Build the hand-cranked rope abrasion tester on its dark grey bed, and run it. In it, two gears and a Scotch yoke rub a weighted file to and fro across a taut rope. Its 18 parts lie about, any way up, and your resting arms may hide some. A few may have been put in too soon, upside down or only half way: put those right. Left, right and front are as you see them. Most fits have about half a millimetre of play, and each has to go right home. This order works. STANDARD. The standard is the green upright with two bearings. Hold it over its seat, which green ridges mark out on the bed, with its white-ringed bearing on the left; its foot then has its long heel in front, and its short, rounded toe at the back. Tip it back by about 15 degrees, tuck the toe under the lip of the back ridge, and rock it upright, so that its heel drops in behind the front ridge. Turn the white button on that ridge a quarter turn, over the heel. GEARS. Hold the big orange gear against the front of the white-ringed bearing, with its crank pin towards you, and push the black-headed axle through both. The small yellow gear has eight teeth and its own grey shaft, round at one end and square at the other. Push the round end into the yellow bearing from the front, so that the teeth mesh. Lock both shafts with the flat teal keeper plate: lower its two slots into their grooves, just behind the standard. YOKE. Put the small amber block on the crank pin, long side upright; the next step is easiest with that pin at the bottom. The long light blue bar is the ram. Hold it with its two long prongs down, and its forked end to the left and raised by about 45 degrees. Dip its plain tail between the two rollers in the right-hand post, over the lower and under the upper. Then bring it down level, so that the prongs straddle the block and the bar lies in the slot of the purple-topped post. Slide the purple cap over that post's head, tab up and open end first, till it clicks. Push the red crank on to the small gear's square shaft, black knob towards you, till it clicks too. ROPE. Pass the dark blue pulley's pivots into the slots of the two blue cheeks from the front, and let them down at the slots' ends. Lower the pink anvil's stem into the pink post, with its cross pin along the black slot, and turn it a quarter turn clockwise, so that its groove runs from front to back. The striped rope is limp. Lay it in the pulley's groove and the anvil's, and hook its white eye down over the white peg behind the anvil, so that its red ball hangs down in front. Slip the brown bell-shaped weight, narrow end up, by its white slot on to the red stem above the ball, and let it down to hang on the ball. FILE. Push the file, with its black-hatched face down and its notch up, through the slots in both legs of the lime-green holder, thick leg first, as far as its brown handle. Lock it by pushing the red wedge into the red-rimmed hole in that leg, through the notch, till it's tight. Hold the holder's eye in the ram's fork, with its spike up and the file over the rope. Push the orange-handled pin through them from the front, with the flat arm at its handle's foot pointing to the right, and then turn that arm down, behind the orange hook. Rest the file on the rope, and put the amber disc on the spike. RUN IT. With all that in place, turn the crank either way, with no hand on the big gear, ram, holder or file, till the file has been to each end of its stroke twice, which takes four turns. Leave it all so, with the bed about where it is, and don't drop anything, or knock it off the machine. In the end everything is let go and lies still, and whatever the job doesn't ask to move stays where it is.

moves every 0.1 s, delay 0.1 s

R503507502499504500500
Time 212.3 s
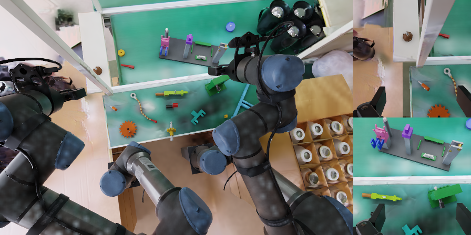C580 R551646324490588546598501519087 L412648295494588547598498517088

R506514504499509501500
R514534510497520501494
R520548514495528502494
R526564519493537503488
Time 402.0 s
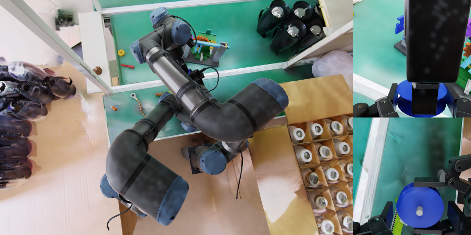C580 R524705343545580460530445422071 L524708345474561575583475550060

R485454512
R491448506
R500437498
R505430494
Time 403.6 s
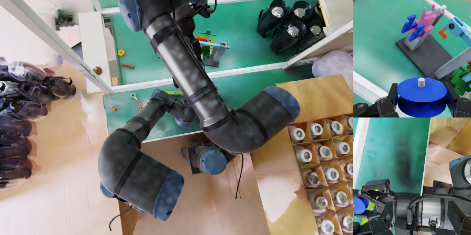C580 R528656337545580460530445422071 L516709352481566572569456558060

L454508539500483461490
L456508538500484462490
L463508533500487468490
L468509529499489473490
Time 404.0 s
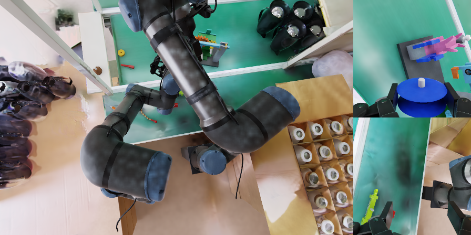C580 R529656337545580460530444422071 L498712367502571571524431568060

L482515526499493484490
L489519528500495490490
L498519523500499497490
L499514516
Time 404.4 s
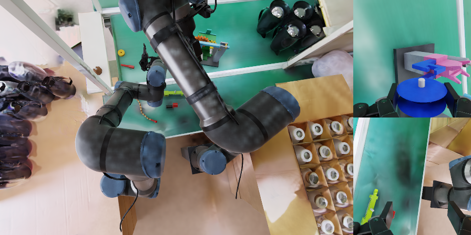C580 R529656337545580460530444422071 L494718376509570571508429570060

L501507508
L500504504
hold
hold
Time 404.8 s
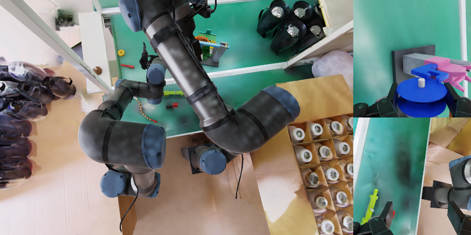C580 R529656337545580460530444423071 L494719377509570571508429570060

hold
L500501503
L500501504
L500500507
L500501508
L500500510
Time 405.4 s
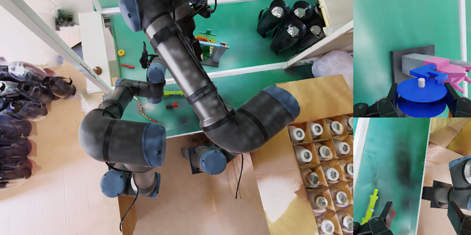C580 R529656337545580460530444423071 L494719379509570571508429570060

L500501511
L500500510
L501501509
L500501507
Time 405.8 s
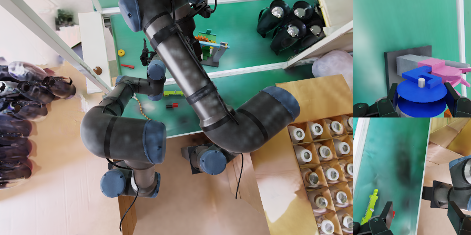C580 R529656337545580460530444423071 L494719383509570571508429570060

L500501507
L500503505
L500505505
L500506503
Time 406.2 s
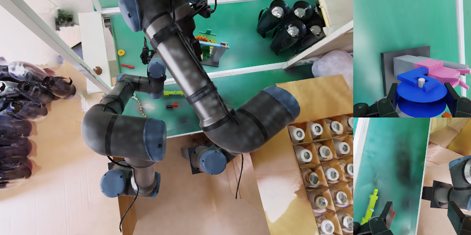C580 R529656337545580460530444423071 L494720385509570571508429570060

L500506501
L499504500
L499504500
L500503500
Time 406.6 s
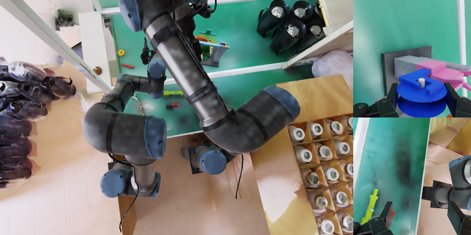C580 R529656337545580460530444423071 L494721385509570571508429570060

L499502500
hold
hold
L499501500500499500518
L499501500500499500518
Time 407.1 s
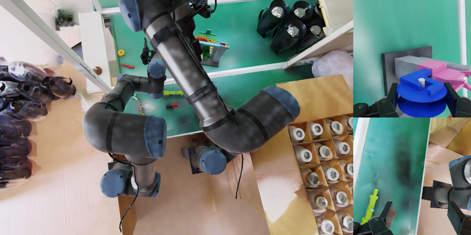C580 R529656337545580460530444423071 L494722385509570571508429570060

L499501500500499500518
L500501500500500500513
hold
hold
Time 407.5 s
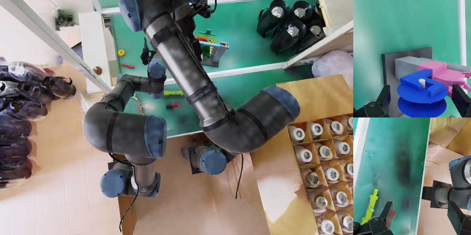C580 R529656337545580460530444423071 L494722385508570571507429570078

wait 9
L500495494
L499490489
L495475475
L492465465
L479457453
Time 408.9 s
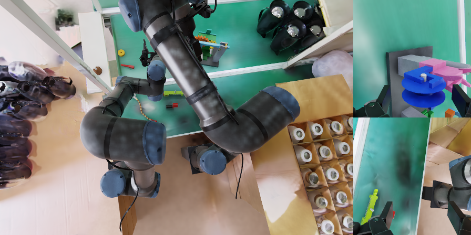C580 R529656337545580460530444423071 L493716377508570571507429570078

L469457448
L460457444
L460457443
L460457443
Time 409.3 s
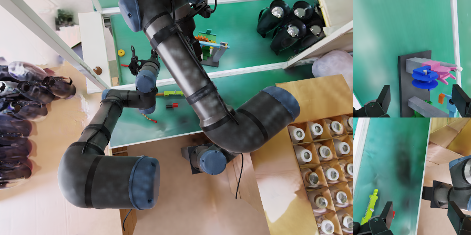C580 R529656337545580460530444423071 L481701358508570571507429570078

L460457443
L460457443
L460457443
R497506497502501499500 L460457443
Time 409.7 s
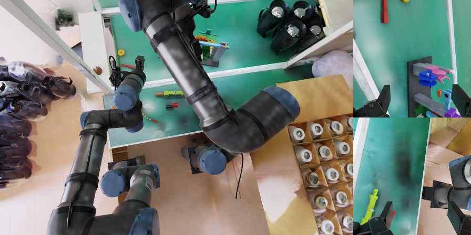C580 R529656337545580460530444423071 L466686337508570571507429570078

R494513494503501498500 L460457443
R487530486508502496500 L460458443
R483542480512502494500 L460458443
R478557473517503492492 L462459445
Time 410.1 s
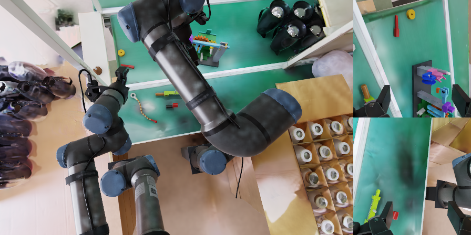C580 R525666333548581465526449418071 L452671316509570570507429570078

R475562470518503492492 L463459448
R473567469519503492489 L469465457
R473567469519504491500 L474471464
R474567469519504491493 L484481476
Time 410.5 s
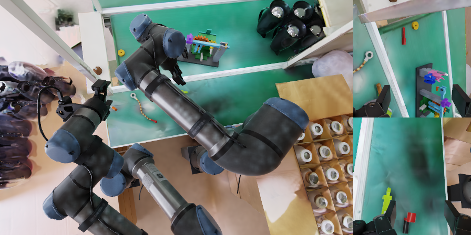C580 R516690322556581482518468407060 L440659299509570570507429570078

R474566469519504491500 L489486484
R474563470518503492493 L496493493
R475561472517503492500 L498496497
R479552476514503493495
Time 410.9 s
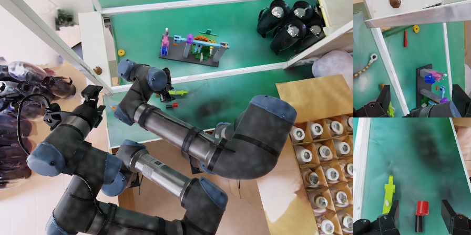C580 R508710312563578496511486402054 L438656295509570571507429570078

R483543480512502494500
R489528487508502496500
R492519491505501498500
R496508497
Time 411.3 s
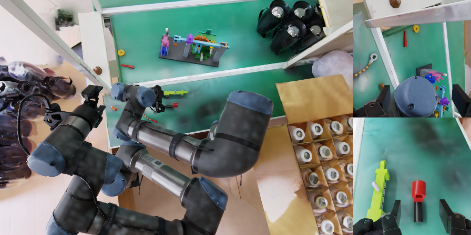C580 R502725305568573505508499400051 L438656295509570571507429570078

R498503498
hold
hold
R505505500
R510510501
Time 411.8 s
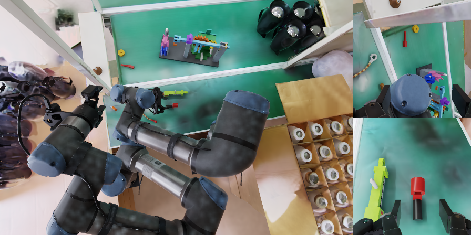C580 R502726305568573505508500400051 L438655295508570571507429570078

R519521502500500499500
R525527503
R525527502
R520521502
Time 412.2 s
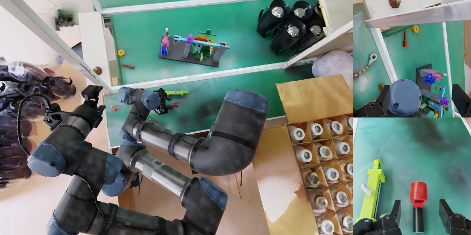C580 R510735306569572505508500400051 L438655295508570571507429570078

R512513501
R509509501
R504504500
R502502501
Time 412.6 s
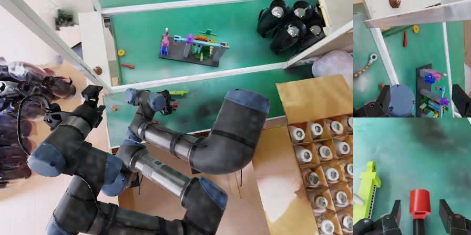C580 R513739306569572505508500400051 L438655295508570571507429570078

R500500500501500499460
R500500501501500499460
R499500500500500500460
R499500501500500500465
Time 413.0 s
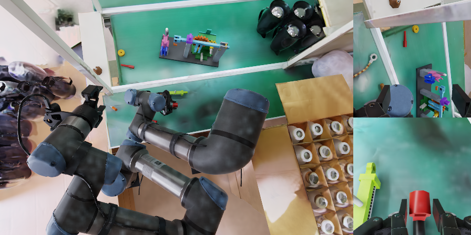C580 R513739306569572505508500400027 L438655295508570571507429570078

R499500500500500500473
R499500500500501500473
R500500500500500500473
hold
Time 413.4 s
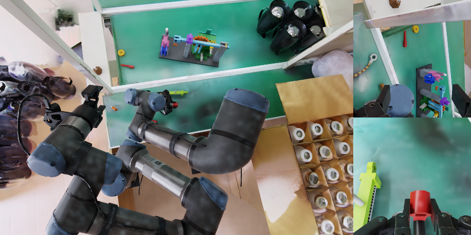C580 R513739306569572505507500400027 L438655295508570571507429570078

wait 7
R500493500 L497499500499503503500
R500486500 L494498500498507506500
R502474502500499500490 L487496501496515514500
R503468505499498499490 L481495501495522519500
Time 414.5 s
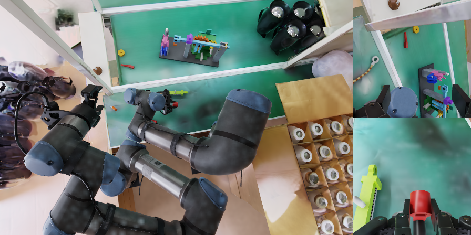C580 R514735306569572505508500400027 L436655295509572569518431570078

R512472517496491496490 L475493501493529526500
R520480527494485494490 L471493501492532528500
R534489543490475490490 L470492501492534530500
R541491552488470488490 L469492501492534530500
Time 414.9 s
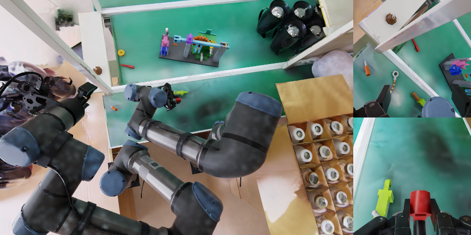C580 R520726314573567513524492403027 L426652295507581558564452560078

R547493561486466486490 L471492501492532529500
R547493561486466486490 L472493501492531528500
R547492562486466486490 L477494501494526523500
R547492561486465486490 L481495501495522519500
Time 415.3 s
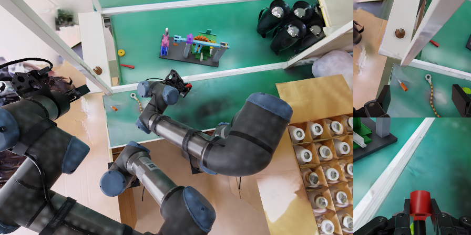C580 R536724337574558534559469425027 L416649295498587549594485531078

R546492560487466487490 L487497501497514512500
R531494538491478491490 L493499501498507506500
R527495535492481492490 L496499501499504504500
R517497523495487494490 L497500501499502502500
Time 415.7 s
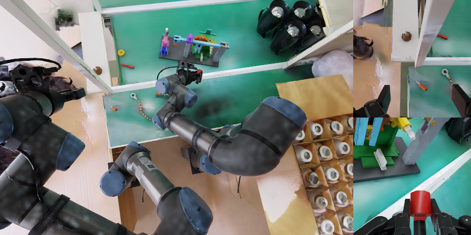C580 R548722354567555550574452452027 L413648295494588547598496519078

R527497534492481492490 L498500500
R517497522495487494490
R525497531492483492490
R517497521495488495490
